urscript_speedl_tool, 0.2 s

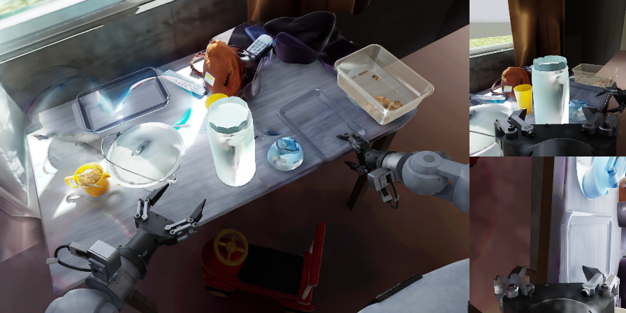R 258 883 602, -43 59 68, -32 -81 50, 90. L -150 627 335, 43 27 86, 90 0 -44, 89. Camera 857, -6 83 56, 100 8 0

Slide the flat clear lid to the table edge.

speedl(in_tool([-0.004, -0.033, -0.041, 0.00, 0.00, 0.00]), a=5) # right
rq_move(0) # right
speedl(in_tool([0.000, 0.000, 0.000, 0.00, 0.00, 0.00]), a=5) # left
rq_move(0) # left
